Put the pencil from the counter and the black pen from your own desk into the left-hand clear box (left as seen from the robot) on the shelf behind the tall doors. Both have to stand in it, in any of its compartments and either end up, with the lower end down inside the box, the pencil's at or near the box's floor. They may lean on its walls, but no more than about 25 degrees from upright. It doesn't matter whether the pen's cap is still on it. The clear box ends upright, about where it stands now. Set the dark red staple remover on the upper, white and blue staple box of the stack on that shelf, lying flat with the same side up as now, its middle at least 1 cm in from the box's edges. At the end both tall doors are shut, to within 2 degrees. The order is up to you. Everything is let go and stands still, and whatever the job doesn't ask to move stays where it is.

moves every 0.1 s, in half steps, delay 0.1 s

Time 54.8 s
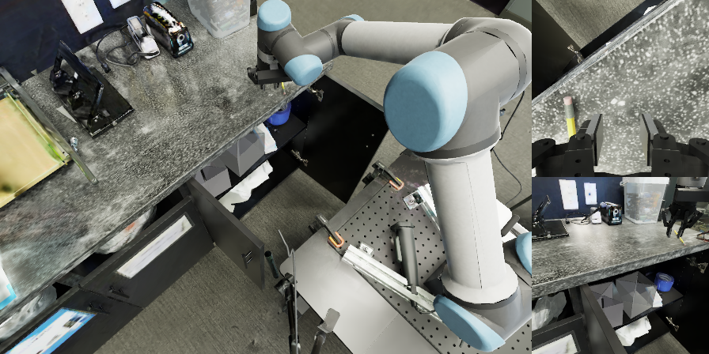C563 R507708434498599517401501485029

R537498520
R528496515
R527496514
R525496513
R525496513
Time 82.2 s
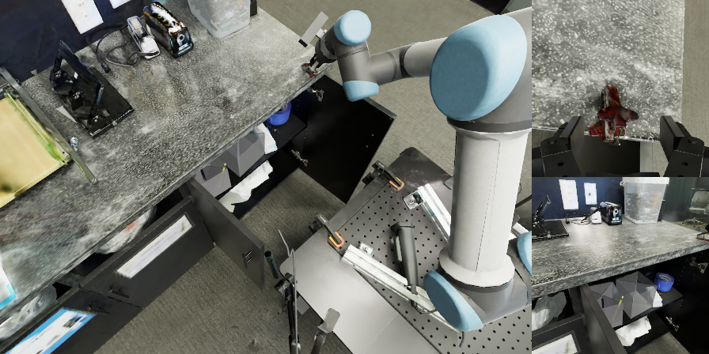C563 R542699452485584552559466573056

R501504498
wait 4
R499506502
R497510505
R498514508
R497516510
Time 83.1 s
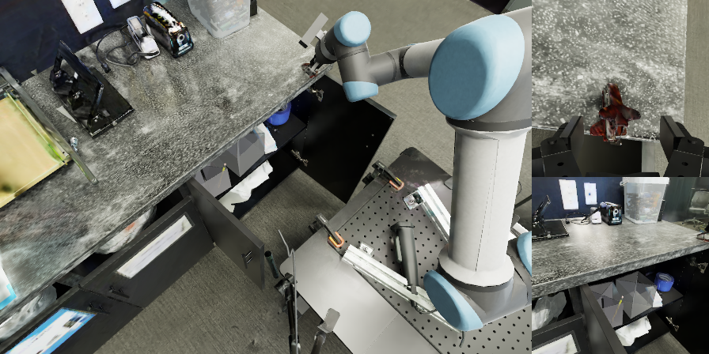C563 R542701452485584551559466573056

R495516511
R495514511
R495512511
R495510511
R497510510501502498500
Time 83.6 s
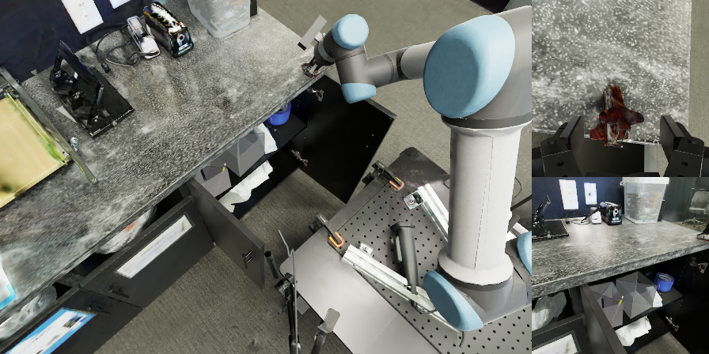C563 R542704453485585551559466573056

R497508510
R497506510
R496506507
R496504507
R494504506
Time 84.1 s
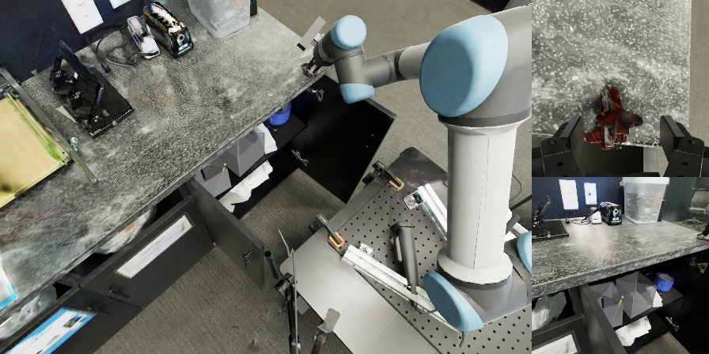C563 R542705455486585551560466573056

R494504506
R494504506
R494504506
R494504506
R494504506
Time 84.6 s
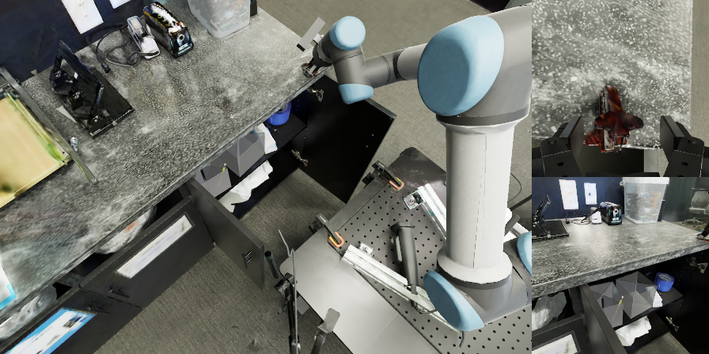C563 R542706455486585551560466573056

R494504506
R494504506
R494502506
R495502504
R496500502
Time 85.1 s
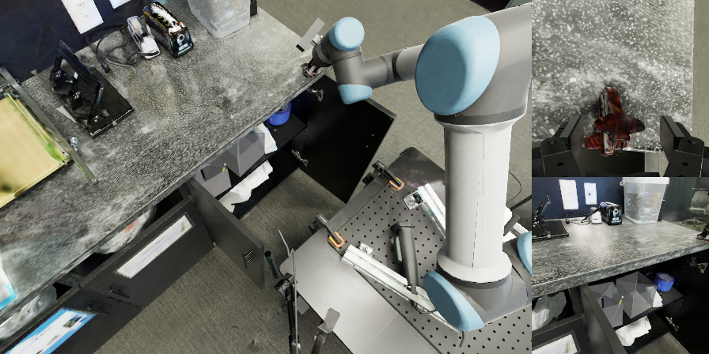C563 R542707456486585551560466573056

R495498501
R495498501
R495496501
R495498501
R497498501
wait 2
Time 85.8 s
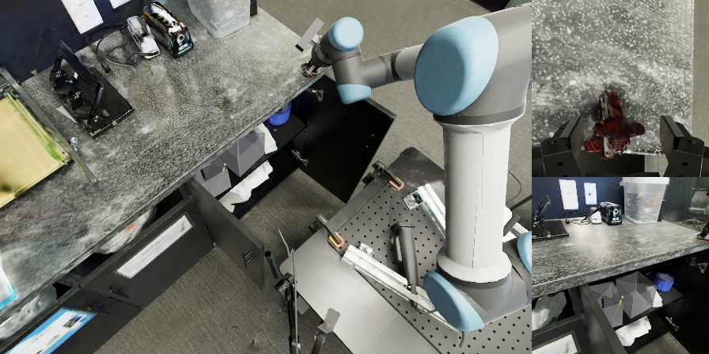C563 R541707456486584552560465572056

hold
R500500500500500500460
R500500500500500500460
R500500500500500500460
hold
R500500500500500500460
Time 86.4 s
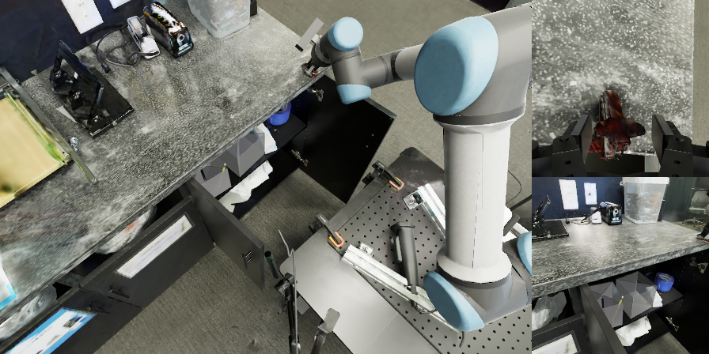C563 R541707456486584552560465572039

R500500500500500500466
R500500500499500502466
R500500500500500500466
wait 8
R526488469500498488490
R576464410504490467490
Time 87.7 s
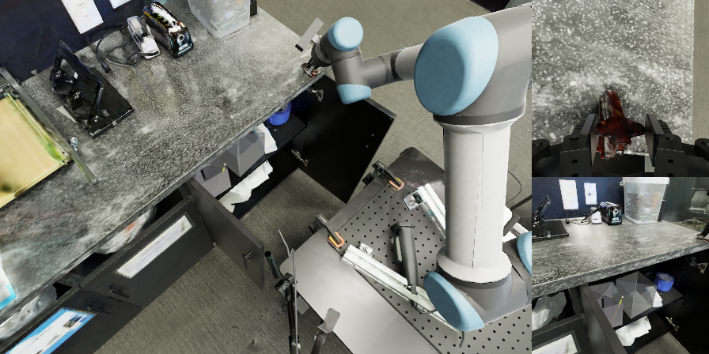C563 R541707456486584552560465572034

R602452379504486455490
R590456391503486460490
R565468420503490472490
R536480452501494482490
R517488475501496491490
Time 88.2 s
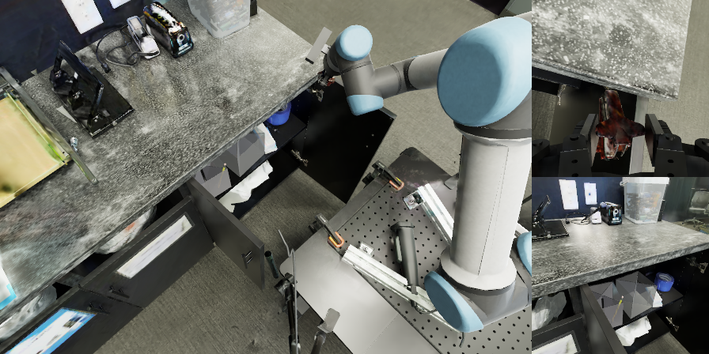C563 R553702443498585553549455575034

R507492488
R502494492
R500496496
hold
hold
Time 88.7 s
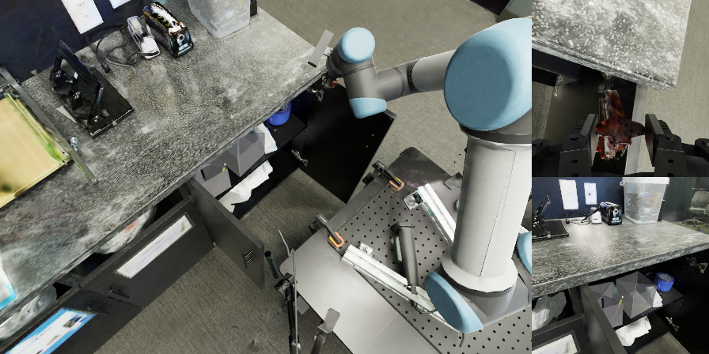C563 R554701441500585553546453575034

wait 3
R497522501
R491574499493496500490
R485648491485492498490
R480730476474488496490
R481702477479490496490
R483750459473486495490
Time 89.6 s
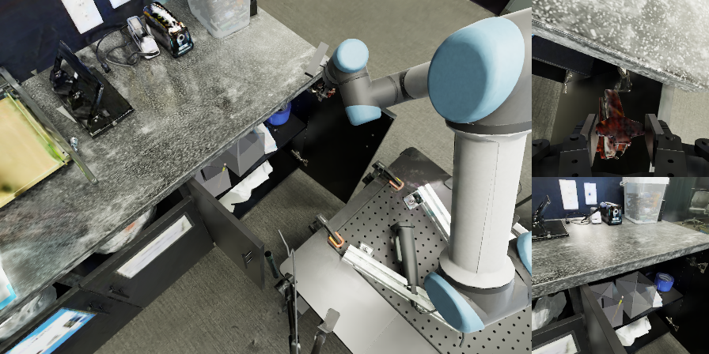C563 R553716440499588548544457579034

R486778438470486496490
R491728445476488497490
R496742430474488496490
R500724423476488497490
R503690429480490497490
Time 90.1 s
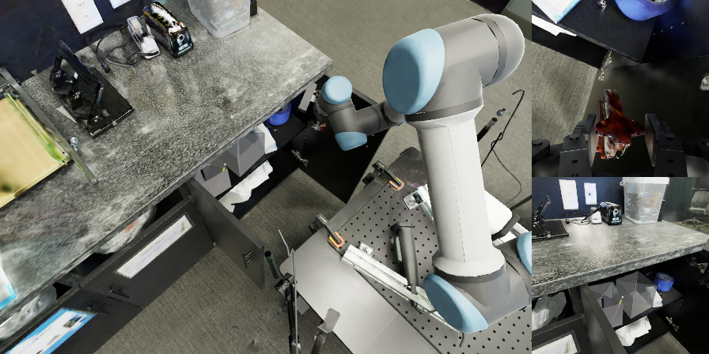C563 R551752432498594535538468587034

R503638445485492498490
R502586466491494499490
R500548481
R501524491
R500512496
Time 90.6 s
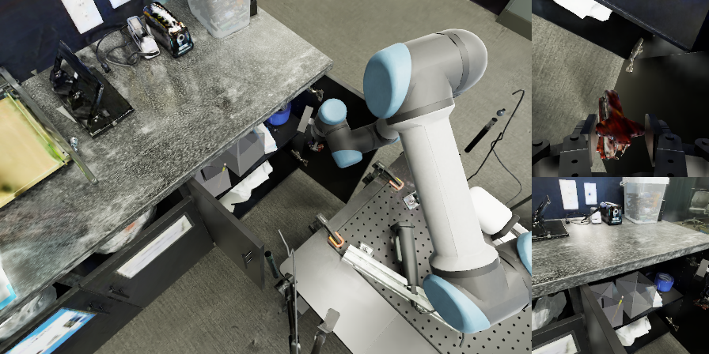C563 R551771425498596528534474590034

R499508497
R500504500
hold
hold
hold
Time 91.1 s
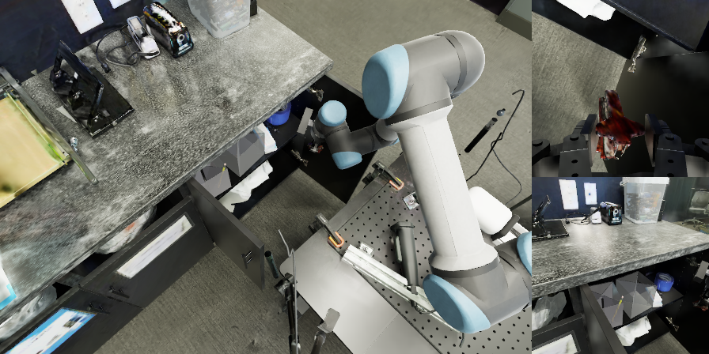C563 R551772424498596528534474591034

hold
R488504509502498501490
R455518531504490509490
R408536559507478519490
R356556586511464528490
R315568603516452535490
R293572606520444540490
R290568595522440541490
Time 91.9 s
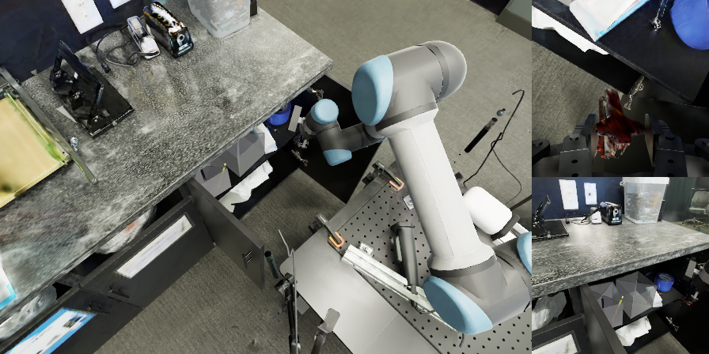C563 R536778434484594531524473593034

R310558577521444539490
R351544552517456529490
R401528531512470519490
R441516516507482511490
R470508507504492505490
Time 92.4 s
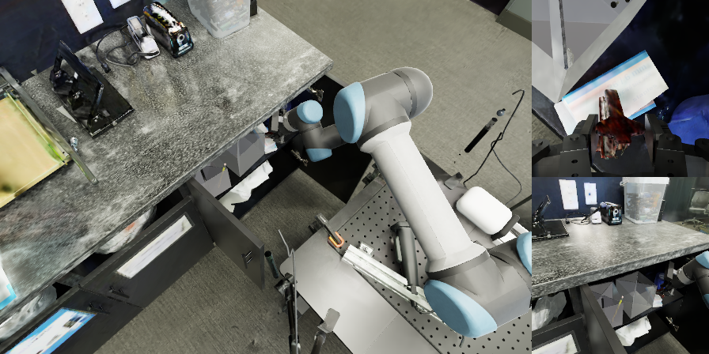C563 R510787445460586532505467594034

R485504502
R493502500
hold
hold
hold
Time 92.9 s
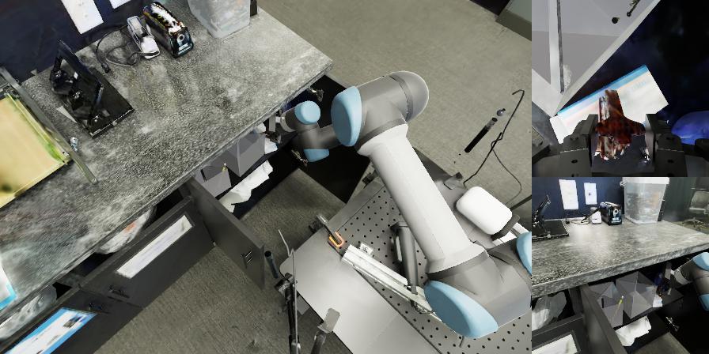C563 R508787446458585532504466594034

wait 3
R503504499
R503506499
R503510499
R502512501
R502512501
R502510501
R502510501500498500490
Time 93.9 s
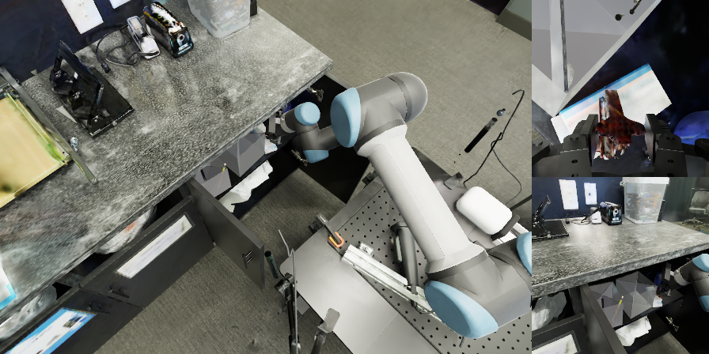C563 R508789445458585532504466594034

R502510501
R501508503
R501508503
R501508503
R502510501
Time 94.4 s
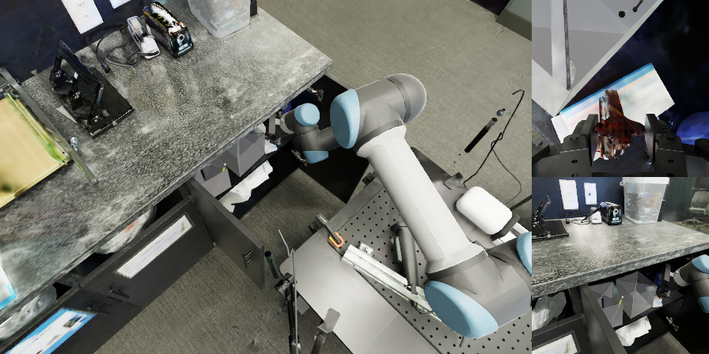C563 R507790445458585532503466594034

R502510501
R502510501
R502508501
R502508501
R502506501
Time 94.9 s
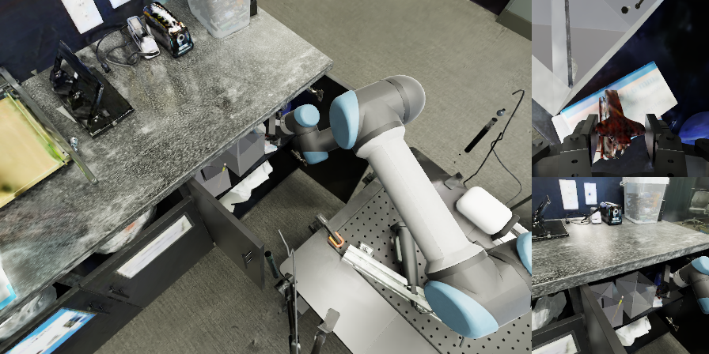C563 R507791445458585532503466594034

R501504503
hold
hold
hold
hold
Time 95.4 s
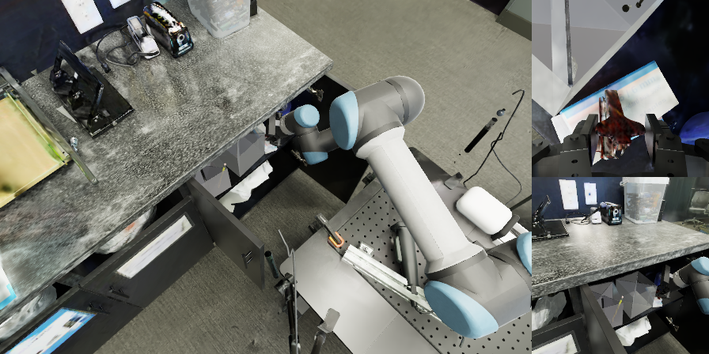C563 R507792445457585532503466594034

R502500501499500502515
R503500499499500502515
R503500499500500500515
R503500499500500500515
R503500499500500500514
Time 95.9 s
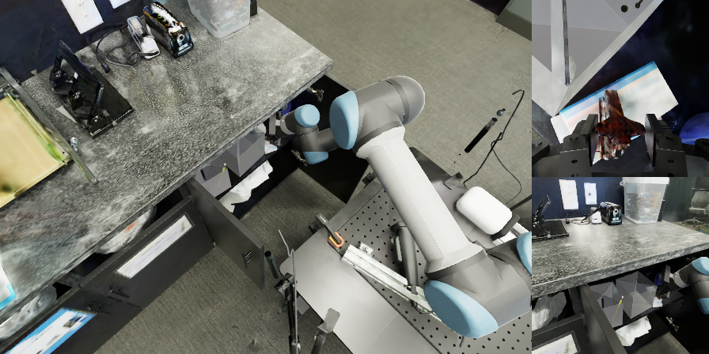C563 R507792446457584532503466594042

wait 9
R504488498
R509478494
R513470489
R517462487
R520458486
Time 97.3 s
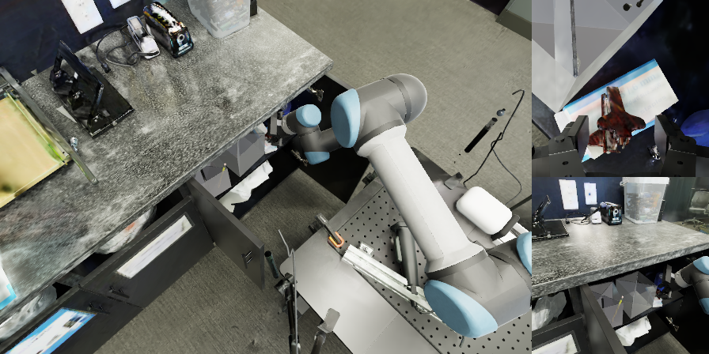C563 R509790444457584532503466594049

R515466490
R510476495
R505484499
R503492499
R502494501
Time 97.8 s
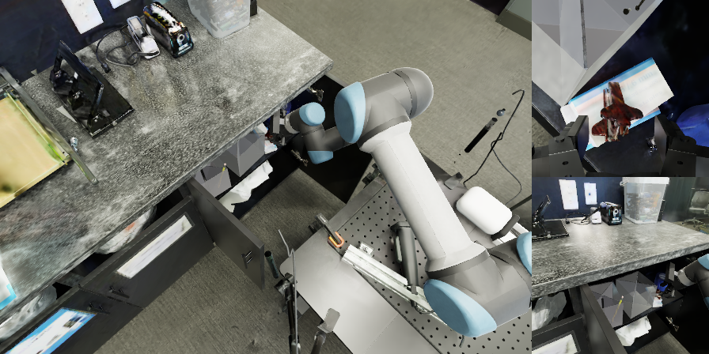C563 R511786443457585532503466594049

hold
hold
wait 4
R505498491499496495500
R524488472493488484500
R553474436485474467500
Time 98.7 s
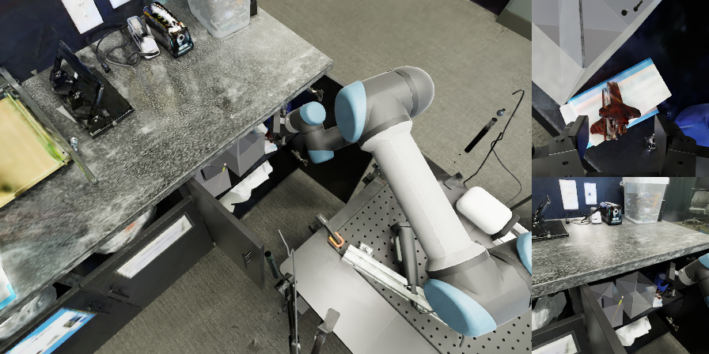C563 R511785443457585532502466594049

R587456392475456452500
R621438344466440440500
R646422303459428437500
R620434337465442450500
R626428324462440455500
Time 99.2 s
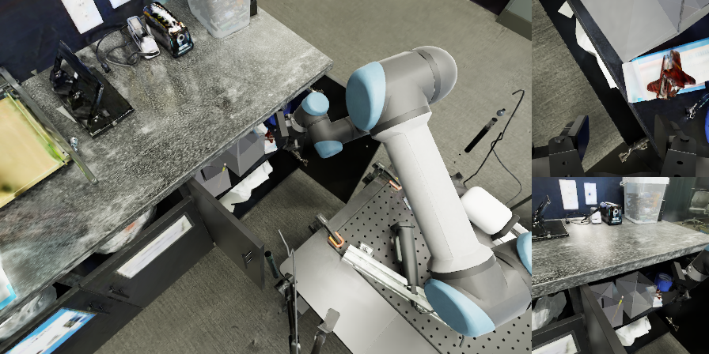C563 R524778426474596512474481595049

R616430332465446462500
R600440355469454470500
R574456393478468479500
R546474432485480486500
R526486462491490492500
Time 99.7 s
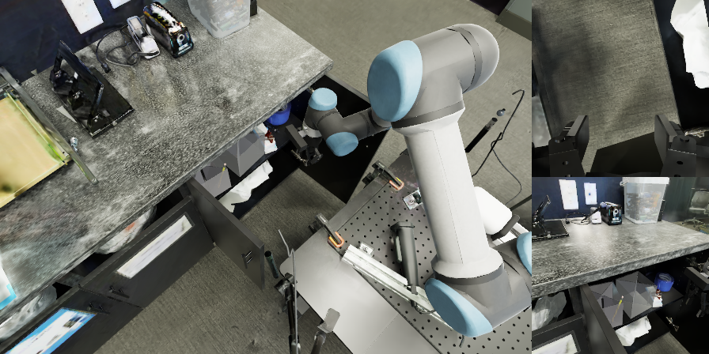C563 R540769404492599491448503586049

R514494481495494497500
R506498490
R504500493
R502500497
hold
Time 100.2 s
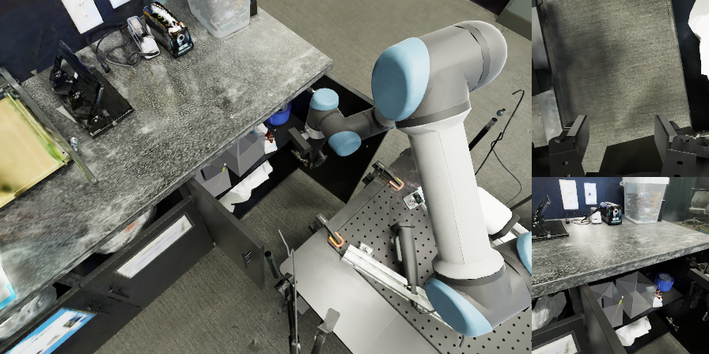C563 R542768401494599488445507583049

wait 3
R505476534502500504500
R529408614508500514500
R573308715517500527500
R568320700515500525500
R558352659514500520500
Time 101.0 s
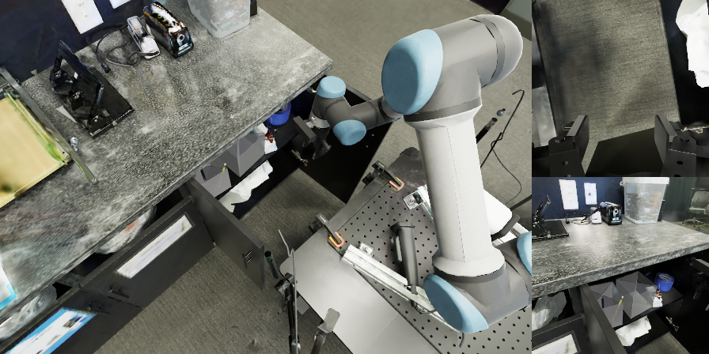C563 R545758412490599490445502584049

R602290698519498526500
R583334651516498519500
R640252697527496526500
R616300652521498520500
R591346612517498515500
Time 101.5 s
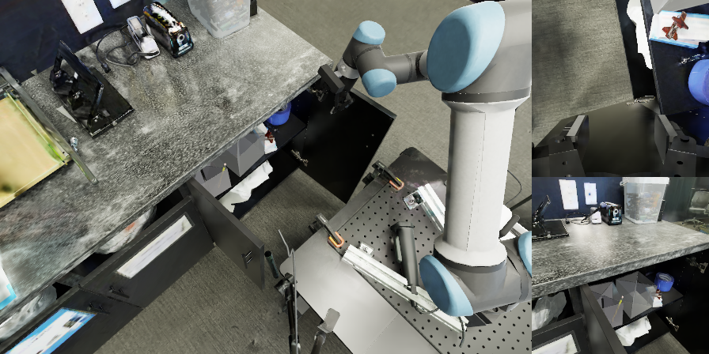C563 R559730439477597499445488583049

R614318616521498515500
R610328600520498512500
R590358578517498510500
R564400553513498506500
R535442531507500504500
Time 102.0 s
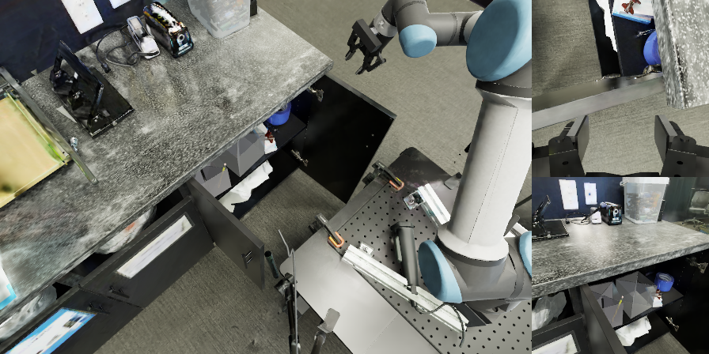C563 R575705455470595508446476580049

R516470517
R506484509
R503492507
R501496503
hold
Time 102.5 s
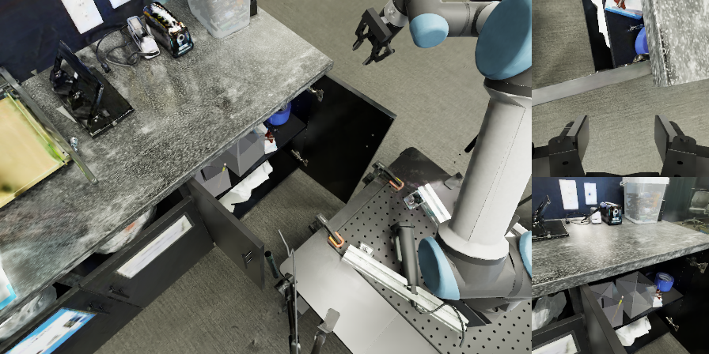C563 R578699458469594510446474580049

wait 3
R502524504495500501500
R512580507478502505500
R524650510456504511500
R536712506438508516500
R542738497430510518500
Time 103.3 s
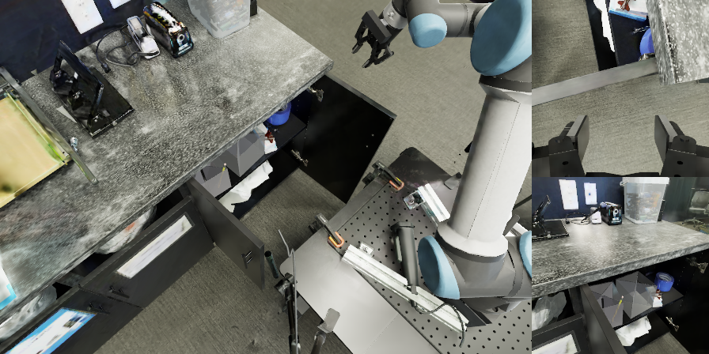C563 R579707459467594503447478582049

R538714491437510518500
R528656489454508514500
R518598490471506508500
R510556492484502504500
R504530493492502502500
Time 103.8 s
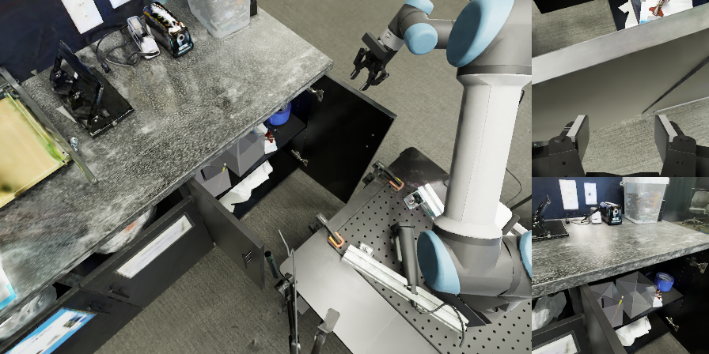C563 R584733459459589480452498588049

R503518495
R500512496
R500508496
R501504498
hold
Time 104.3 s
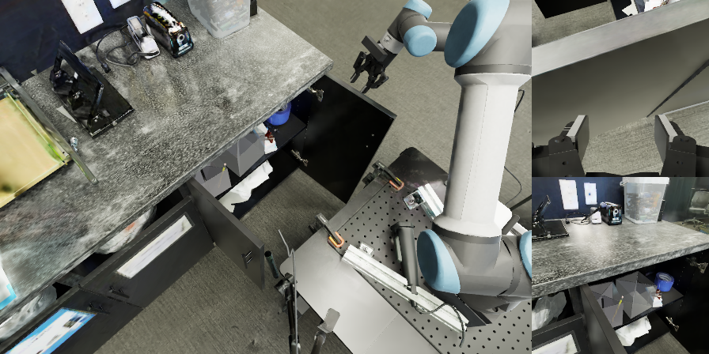C563 R585736459459588478452500588049

hold
hold
hold
R492498490501500498460
R485498482501502498460
R477498472502504497460
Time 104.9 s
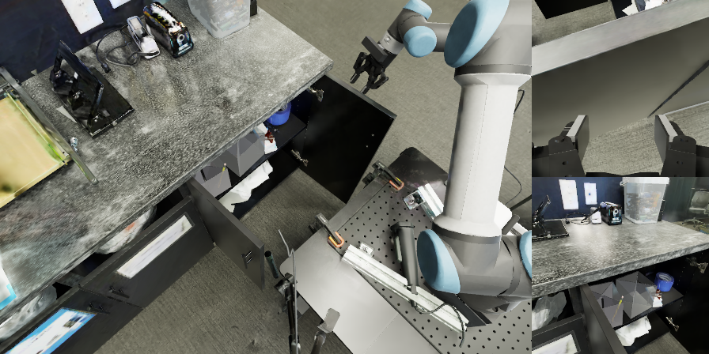C563 R585737458459588477452500588049

R471498466502504497490
R469496462502506497463
R467496461503506495478
R466496460503506495491
R470496465502504497491
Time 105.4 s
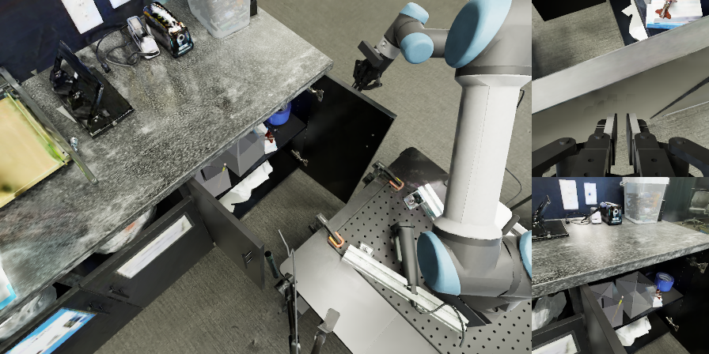C563 R581737454459589479455501589006

R470496465503508495500
R468496464503512495500
R467496461503516495500
R467496459504518493500
R467496459504518493499
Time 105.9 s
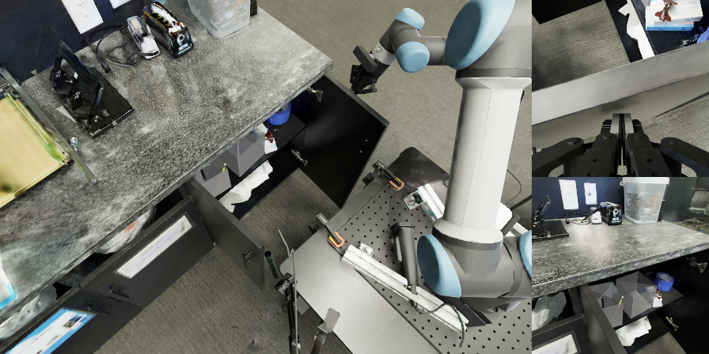C563 R577737449461590482460500592001

R467496459504518493499
R466496460503520495499
R463496461502520497499
R462496463501522498499
R460496462501522498499
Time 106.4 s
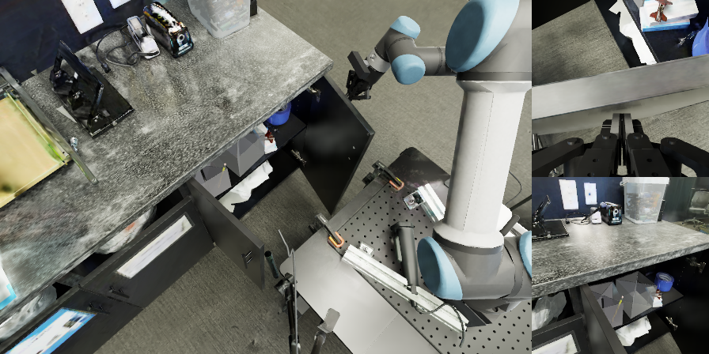C563 R573737443462592488470500595001

R460496462500522500499
R463494465500520500499
R460494466500520500499
R459494468501522503499
R457494467501522503499
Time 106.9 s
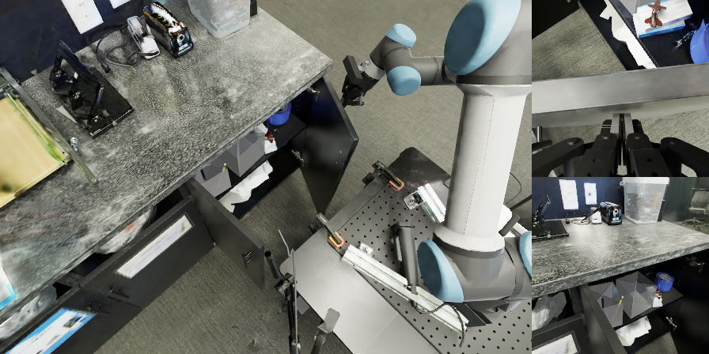C563 R568737438461592492482501598001

R454496467500524504499
R454496467500524504499
R461496472500520504499
R460496473501520505499
R459494475501520505499
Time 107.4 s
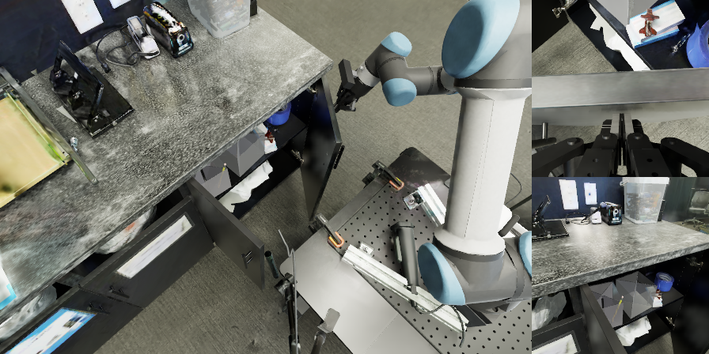C563 R563737434459591497494501600001

R455494475502522508499
R453494474502522508499
R451494473502524508499
R450494474501524510499
R449496476501524510499
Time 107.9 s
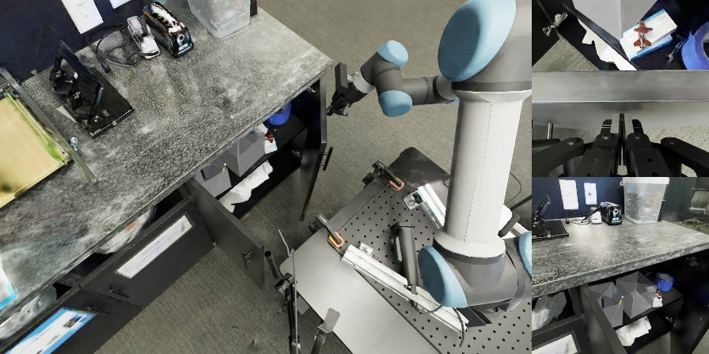C563 R557737431455589503506500600001

R448496478503524511499
R448498478503524511499
R448498478503522511499
R448500478503522511499
R447500479502522513499
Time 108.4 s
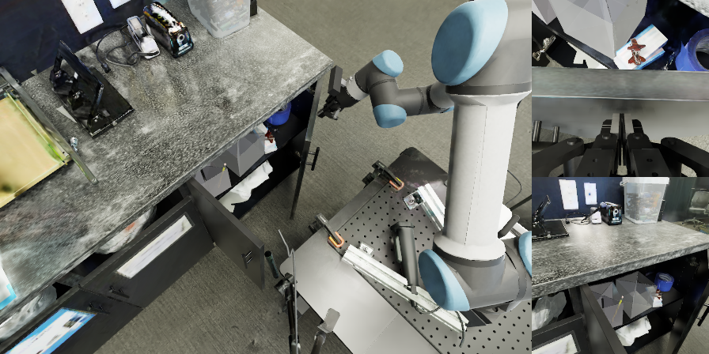C563 R550736428452587510519499598001

R449500480502524513499
R448500482502524513499
R449500483502522513499
R448500485504522512499
R448500485504522512499
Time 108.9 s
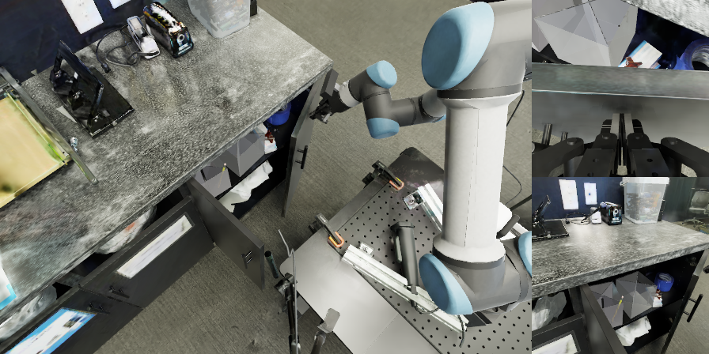C563 R543736426448584517532500595001

R447500487506522513499
R446500488506524513499
R451500489504522512499
R450500490506522513499
R449502492506522513499
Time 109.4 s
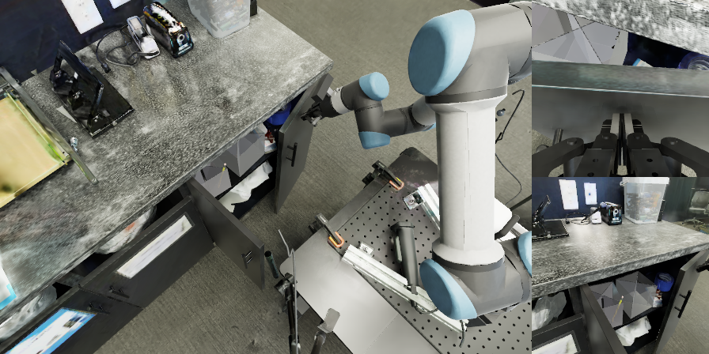C563 R536736426445579526543500590001

R448502494506522513499
R447500496506522513499
R450500498507522511499
R449498499509522512499
R449498499509522512499
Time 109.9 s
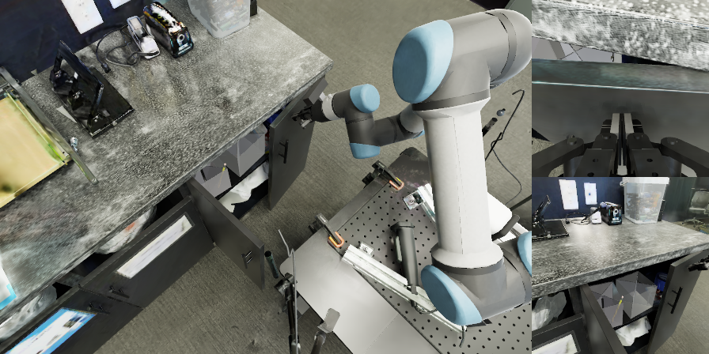C563 R529736425444575535554500584001

R448498501509522512499
R447498503511522513499
R451498503510520511499
R461498502508514510499
R474498501506510506499
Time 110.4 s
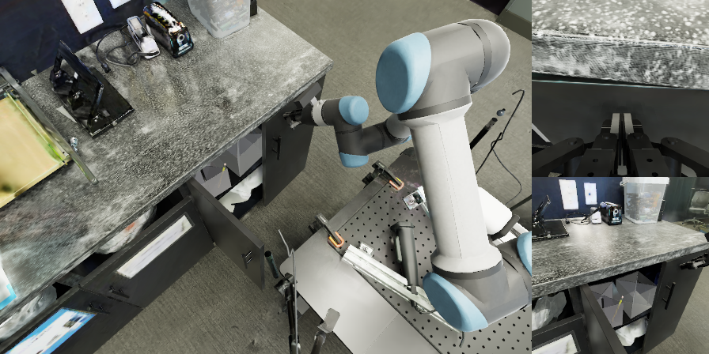C563 R522736426444569545563500577001

R482500499503504502499
R489500498
R499492490
R508484484
R516478477
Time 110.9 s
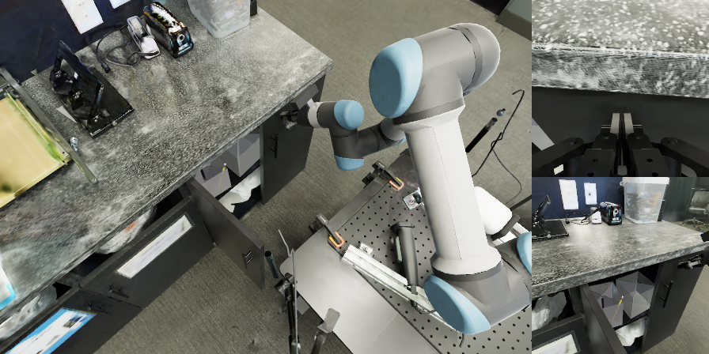C563 R519736426444568548566500575001

R521470473
R524466472
R526466473
R527466474
R528466473
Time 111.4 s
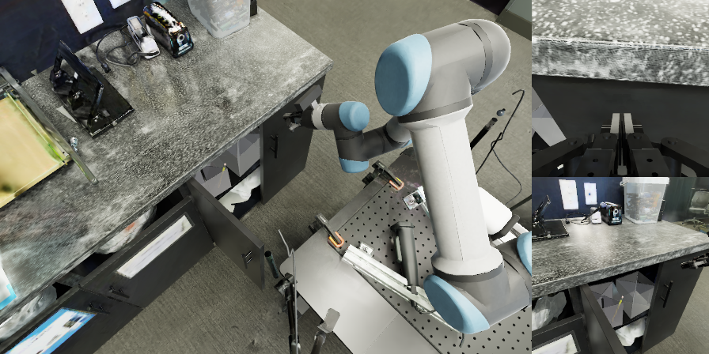C563 R522733422445568548565500576001

R528464473
R528464473
R528464473
R527464474
R521472480
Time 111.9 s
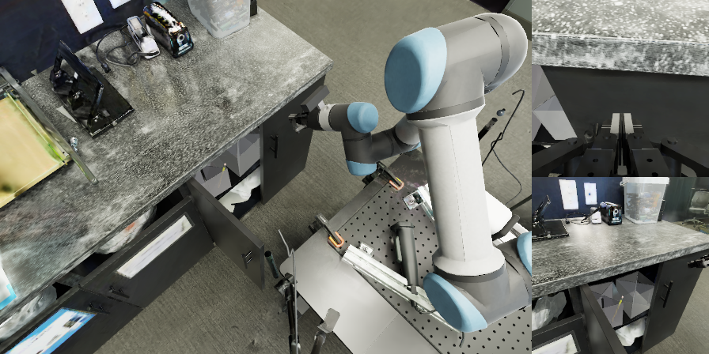C563 R526728418445568548565500576001

R514478488
R509486494
R507490497
R504492498
R503494499
